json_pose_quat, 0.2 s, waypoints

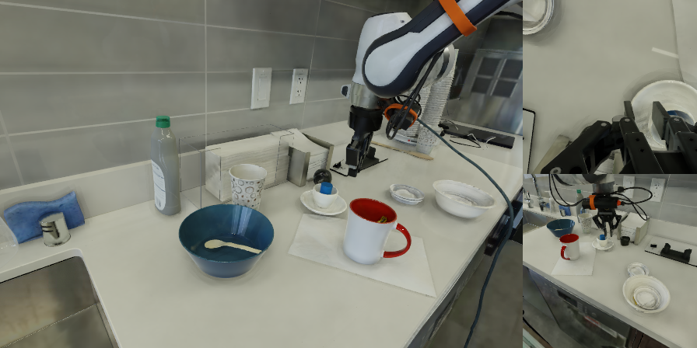R 551 -114 111, 2 -10 -99, -28 95 -10, 26. Camera 220 506 393, 67 -61 -43, -64 -76 8
{"arm": {"position": [0.551, -0.114, 0.111], "rotation": [0.002, -0.142, 0.988, -0.052], "gripper": 0.026}}

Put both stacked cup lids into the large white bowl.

{"arm": {"position": [0.525, -0.155, 0.103], "rotation": [0.011, -0.146, 0.986, -0.084], "gripper": 0.027}}
